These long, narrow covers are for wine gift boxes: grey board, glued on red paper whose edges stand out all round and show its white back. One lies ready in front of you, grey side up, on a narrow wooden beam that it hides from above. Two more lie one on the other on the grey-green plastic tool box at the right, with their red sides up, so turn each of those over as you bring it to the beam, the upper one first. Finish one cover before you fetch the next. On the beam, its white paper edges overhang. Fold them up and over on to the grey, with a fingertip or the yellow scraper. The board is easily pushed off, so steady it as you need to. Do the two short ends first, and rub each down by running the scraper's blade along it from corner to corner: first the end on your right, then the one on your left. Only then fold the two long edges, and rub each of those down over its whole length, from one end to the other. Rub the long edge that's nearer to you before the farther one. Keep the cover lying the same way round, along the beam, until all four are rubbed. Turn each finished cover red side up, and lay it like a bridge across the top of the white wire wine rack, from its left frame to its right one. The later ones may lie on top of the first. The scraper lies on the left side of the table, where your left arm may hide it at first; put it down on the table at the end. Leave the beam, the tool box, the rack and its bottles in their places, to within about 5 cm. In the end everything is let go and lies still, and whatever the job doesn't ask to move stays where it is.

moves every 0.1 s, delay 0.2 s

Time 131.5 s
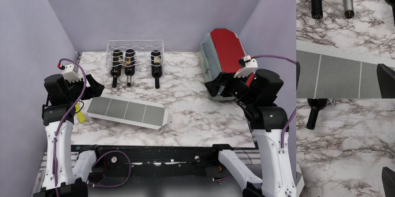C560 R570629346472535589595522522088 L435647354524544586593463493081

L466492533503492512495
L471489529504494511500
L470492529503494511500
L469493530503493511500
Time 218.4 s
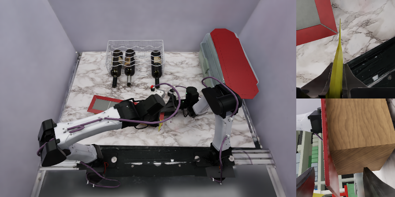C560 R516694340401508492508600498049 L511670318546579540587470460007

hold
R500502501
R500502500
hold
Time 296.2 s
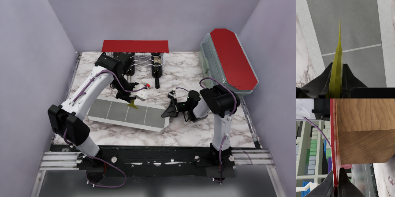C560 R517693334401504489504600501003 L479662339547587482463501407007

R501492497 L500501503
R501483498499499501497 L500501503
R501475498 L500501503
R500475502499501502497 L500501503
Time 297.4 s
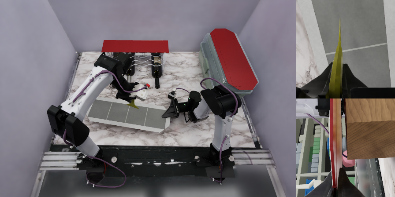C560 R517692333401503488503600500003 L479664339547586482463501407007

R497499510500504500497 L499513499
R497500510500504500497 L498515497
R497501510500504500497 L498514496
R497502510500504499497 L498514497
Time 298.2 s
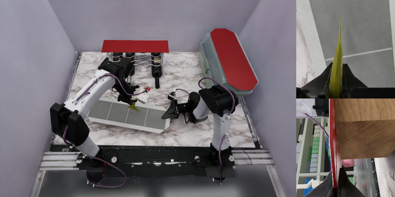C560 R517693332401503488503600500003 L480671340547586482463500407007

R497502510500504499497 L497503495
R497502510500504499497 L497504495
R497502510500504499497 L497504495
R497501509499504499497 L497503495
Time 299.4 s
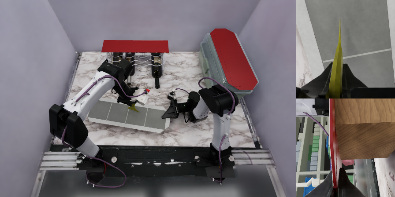C560 R517693333401503487503600500003 L479672339547587482463501407007

R498501507500505499497
R498501507500505499497
R498501507499505499497
R498501507500505499497 L500486500
R498501507500505499497 L500472499
R498501507500505499497 L501463500
R498495506500504500497 L500472499
R499489505500503500497 L498489495496500501494
R498483506 L497502494494500502494
R498478507500502500497 L499503496495500502494
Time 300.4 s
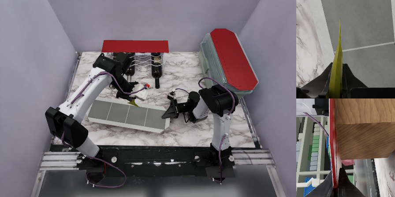C560 R517693333401503487503600500003 L480662340548586486463506407007

R498476507 L500503498496500501494
R498476507 L500502499497500501494
R498479507503502502497
R497481510504502502497
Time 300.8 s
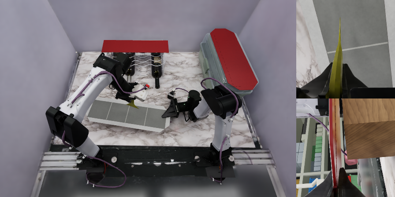C560 R517690333401504487504600496003 L479663339547587483463502407007

R496482513505502502497 L501497501
R495482515505503502497 L501498501
R496483515505504502497
R497484512505504503497
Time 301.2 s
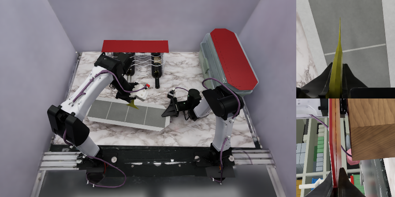C560 R517689334401504487505600495003 L479662339546587483463501407007

R497484511505503503497
R497484510505503503497
R497485510506503503497
R498486509506503502497
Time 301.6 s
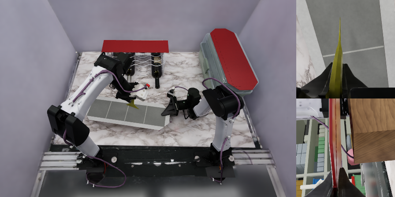C560 R516689335401504487505600495003 L479662339546587483463501407007

R498486508506503502497
R498487508506503502497
R499488506505503502497
R499491505505502502498
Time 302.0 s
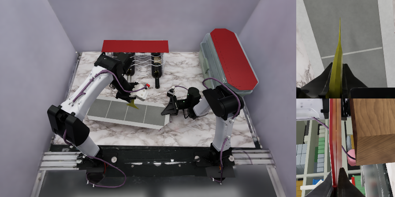C560 R516688336401504488504600496003 L479662339546587482463501407007

R500493502505501502498
R500494498505499502498
R501494497505497502498
R501495496505497502498
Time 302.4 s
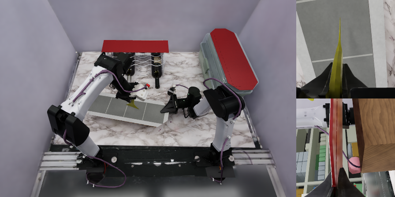C560 R515687339400504493504600495003 L479662339546587482463501407007

R502497496503497501498
R501499495502497501498
R501500496
R501501497
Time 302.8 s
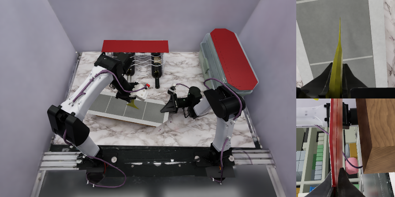C560 R515685338400503492503600499003 L479662339546587482463501407007

R501502499
R500502500
R500502500
R500502501
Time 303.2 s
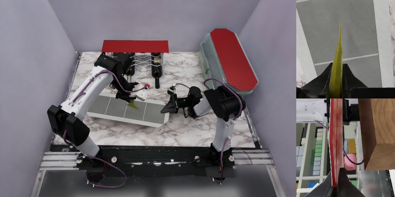C560 R516685337401502490502600500003 L479662339546587482463501407007

R500502501
R500502501
R499502500
R500502501
R500502501
R500506502499502499498 L500503499
R500510501499503499498 L500506500
R500515501499503499498 L500511499
R500520501499503499498 L499516499
R500521500 L499518498
R501518500 L499515499
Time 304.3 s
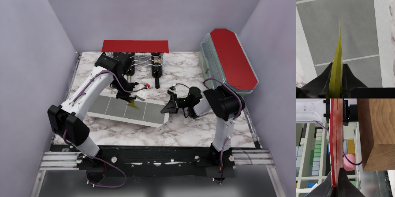C560 R516687338400502491502600500003 L479665339546587482463500407007

R501513500 L500512500
R501510500 L500507499
R500510499 L499506499
R500511499 L499506498
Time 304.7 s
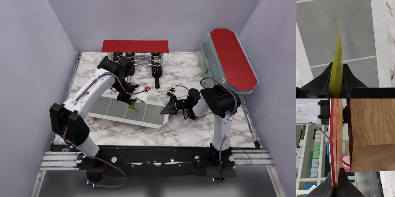C560 R516690338400502491502600501003 L479669340546587481463499407007

R500512499 L499508497
R500513500497501499498 L499507497
R500511500497501499498 L499504498
R500510500496501499498 L499501498
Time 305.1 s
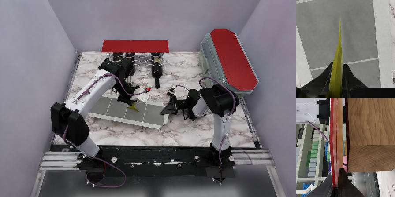C560 R516691338400502491502600503003 L479672340546587481463499407007

R500509500495501499498 L499499497
R500509500495501499498 L498499496
R500508500495501498498 L498498496
R500507500495501498498 L498498496
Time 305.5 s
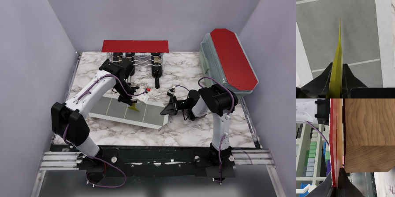C560 R516692338400501491501600504003 L480672340546587481463500407007

R501505500495501498498 L498498496
R501505499495501498498 L498497497
R500505499496501499498 L499498498
R500504499497501499497
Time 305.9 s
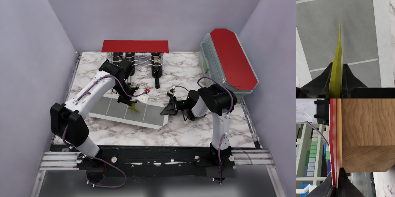C560 R516692338400502491501600503003 L479672339546587482463500407007

R500503499
R501502499
R501502499
R500502499
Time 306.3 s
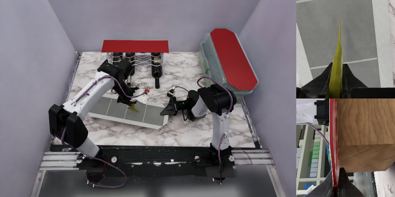C560 R516693338400502491502600501003 L479672339547587482463501407007

R500502499
R500502499
hold
hold
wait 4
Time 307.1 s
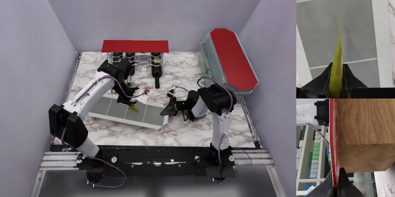C560 R516693338400502492502600501003 L479672339547587482463501407007

R500502500499500499536
R500502500499500499536
R500501500500499500530
R500496501503498501500
R500494501504498502500
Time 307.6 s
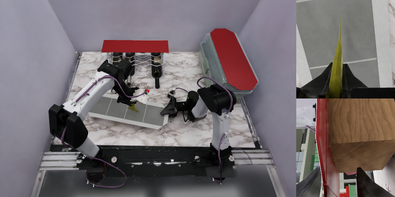C560 R516695337400504493504600496038 L479672339547587482463501407007

R500493501504498502500
R499493501504498502500
R499493501504498502500
R499493501503499502500
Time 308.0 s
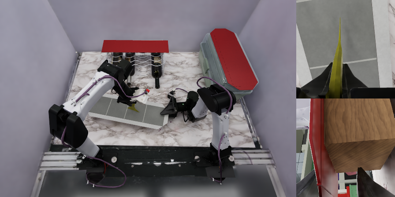C560 R516695337400504493504600497038 L479672339547587482463501407007

R502494499502501500500
R505496496501504498500
R510496492500510496500
R514497489500514494500
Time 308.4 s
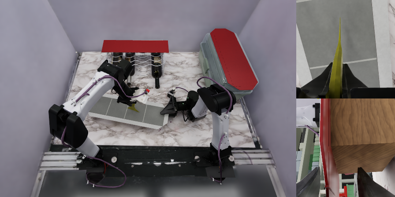C560 R516694338400503493503600500038 L479672339547587482463501407007

R513499493499514494500
R511501498500514494500
R509504499499513494500
R510506497498513493500
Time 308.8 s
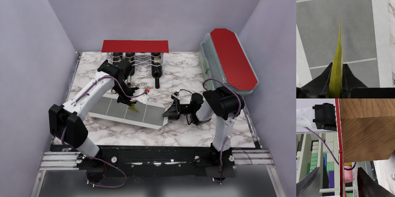C560 R519691334400506502506600501038 L479672339547587482463501407007

R510505496498512493500
R508504498499510494500
R509505498498510495500
R509506497498510495500
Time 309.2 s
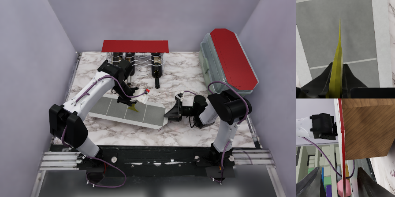C560 R521691332401511511511599500038 L479672339547587482463501407007

R509507497497509495500
R506505499498507496500
R504504501499505497500
R504506500498504497500
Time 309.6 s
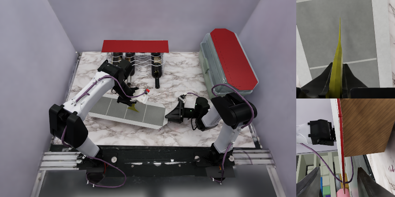C560 R523691332402513517513599499038 L479672339547587482463501407007

R504506499498503498500
R504506498498503498500
R503504498
R501502499
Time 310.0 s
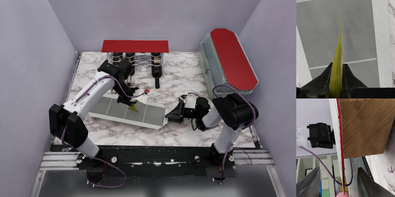C560 R523692332403515519515599498038 L479672339547587482463501407007

hold
hold
hold
hold
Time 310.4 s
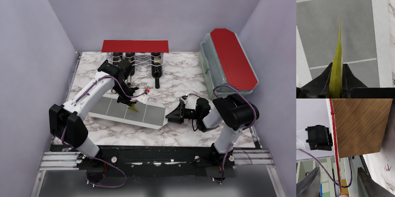C560 R523693332403516521516599497038 L479672339547587482463501407007

hold
L500501501
L499503502500501500494
L499506502
L499509502
L500512502
L500512503
R500493499 L499513503501501501494
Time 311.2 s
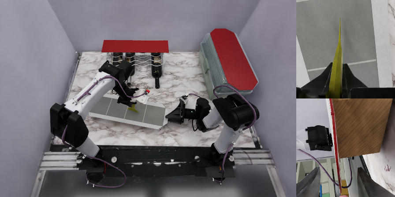C560 R524693332403516521516599497038 L479675339546587481463499407007

R499486499 L497512503500501502494
R499480499 L497509503
R499479499 L497509503
R497485501 L497509503
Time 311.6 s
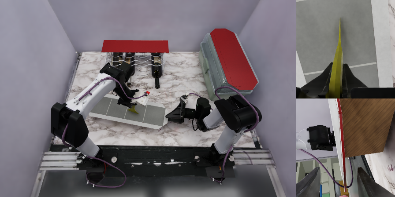C560 R524689332403515521515599499038 L479676338546587480463499407007

R494489502497500499500 L497509503
R488493505497500499500 L497509503
R483494506 L497509503
R480496507 L497509503
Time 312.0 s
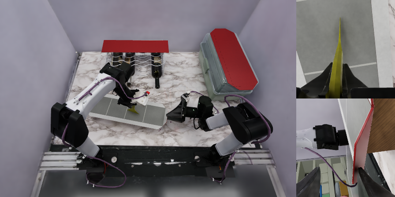C560 R523685331404516521516599498038 L479676338546587480463499407007

R480499509 L497509503
R484502509 L497509503
R486504509 L497509503
R491501508 L497509503
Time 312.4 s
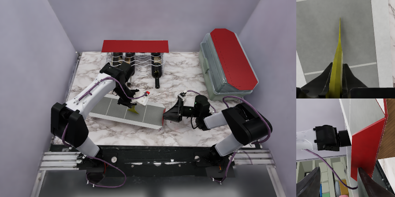C560 R518685332403517520517599497038 L479676338546587480463499407007

R493499508 L497509503
R499496508 L497509503
R504496509 L497509503
R514495514503499502500 L499505503501501501494
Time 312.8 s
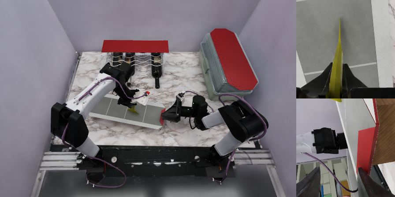C560 R517686332404518520517598496038 L479676338546587480463499407007

R522494517504498503500 L501500504502501499494
R525496525508495504500 L501496504
R523498528512491505500 L500492504
R519504530514487505500 L503485504
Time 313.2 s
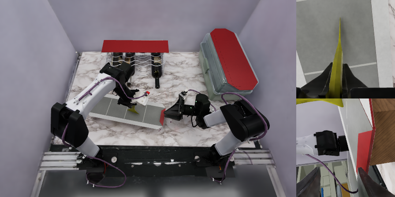C560 R523685337404515523515599499038 L479676338546587480463499407007

R517505530517486506500 L506478504503501499494
R513509523517486506500 L516476504505501499494
R510514517516488506500 L522478500506501499494
R506516507512491504500 L531485497506501499494
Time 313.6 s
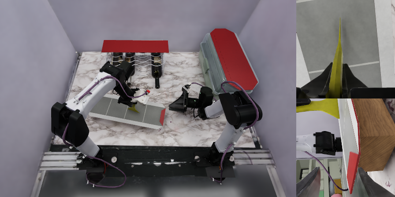C560 R529687348402509517510599509038 L480673340547587483463501407007

R503514502509493503500 L536489498507500498494
R498505501507495502500 L539489503509498497494
R494500504506497501500 L541489506511497497494
R486499506504498501500 L542490508511497496494
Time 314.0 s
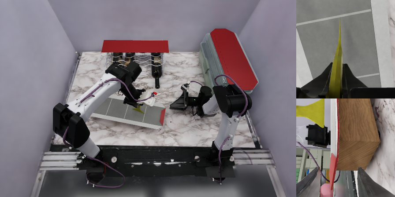C560 R530693349401505512507598517038 L489672337545587483460503408007

R480500507 L543490509512497496494
R473501507 L544490511512497496494
R471502509 L545488511512497495494
R472503511 L546487511512497495494
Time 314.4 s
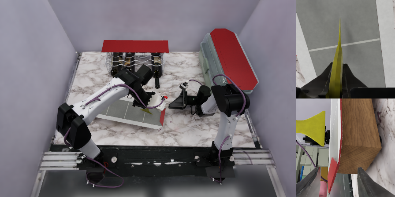C560 R526692350400504509506598521038 L500673335545588488460509409007

R472504512 L545486510513497494494
R477505511 L544486510513497494494
R482505509 L541486510512498494494
R487504509 L536485511511498494494
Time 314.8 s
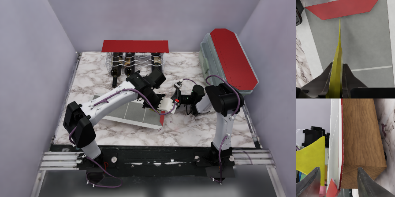C560 R519692351400504508506598521038 L511674334546589495460515410007

R492503508 L531484512510498494494
R493502507 L527484511509498494494
R495503505 L525483510508498494494
R495503504 L523484509508498494494
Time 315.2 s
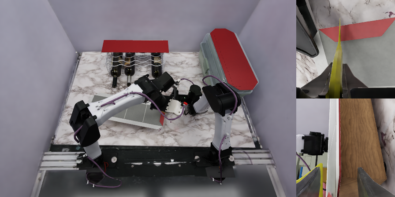C560 R517692352401504510506598521038 L519674335547588499460520411007

R495503504 L522484508507499494494
R495503504 L518484507507499495494
R496502503 L519484508507499495494
R498501502 L519484508507499494494
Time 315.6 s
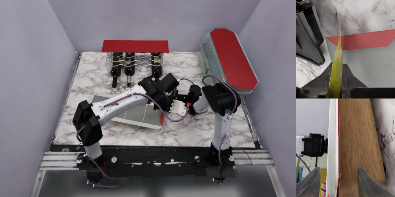C560 R516693353401504510506598520038 L522674335547588502461523411007

L519484507506499494494
L517484507506499494494
L515483507506500494494
L513483507505500494494
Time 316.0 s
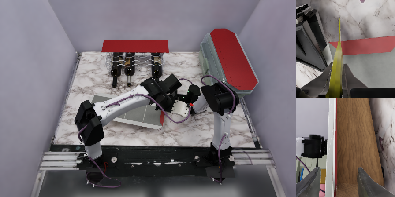C560 R515693353401504510506598520038 L524674335547588503461524411007

L512483507505500495494
L512483507505500495494
L512484507505500495494
L509487505504500495494
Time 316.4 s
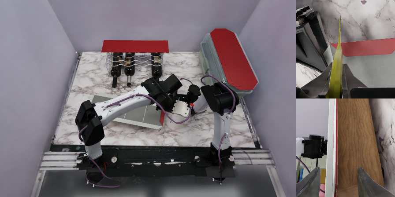C560 R515693353401504510506598520038 L525673335548588504461525411007

L506492503503500497494
L503495502
L502496501
L501497501
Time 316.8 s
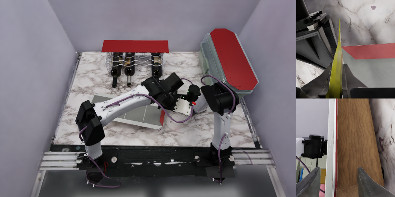C560 R515693353401504510506598520038 L527671337550586507462529412007

L500498501
hold
hold
R500500500500500500462 L499504500
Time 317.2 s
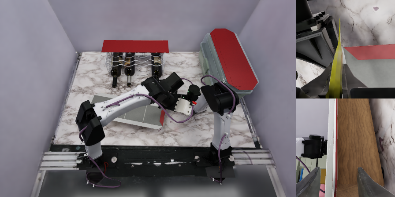C560 R515693353401504510506598520038 L528670337551586507462530412007

R500500500500500500462 L499508500
R500500500500500500475 L499512500
R500504499 L497518499
R501505499 L496523498
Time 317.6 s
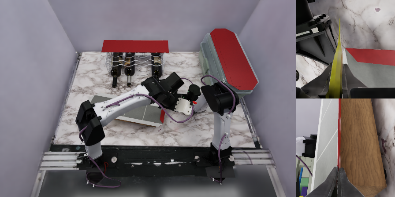C560 R515692354401502510505597522002 L529670337552585508463532413007

R501505499 L495524498
R500505499 L495524497498500502494
R500505499 L494524496497500503494
R500505499 L493522494496500504494
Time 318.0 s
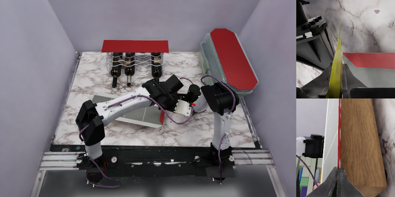C560 R515692354401502510504597522002 L528676337552585508463531412007

R500505499 L493521493495500504494
R501504499 L493518488495500504494
R500504499 L493517484494500503494
R501503499 L491516473494500503494
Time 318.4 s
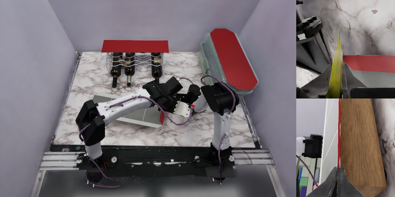C560 R515692354401503510505597522002 L528678337551586507463530412007

R501502499 L488515462494501504494
L484514453493501504494
L481514446492501505494
L477516445490500506494
